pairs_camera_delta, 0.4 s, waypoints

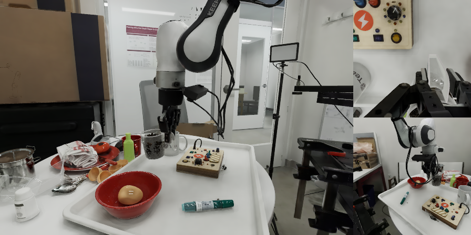R -22 68 587, -1 97 26, -37 24 -90, 26. Camera 322, 0 -98 -19

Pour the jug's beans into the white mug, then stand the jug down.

position x=+36 y=-65 z=+57 rotation rx=+2.1 ry=-9.3 rz=-13.5 grip=-26
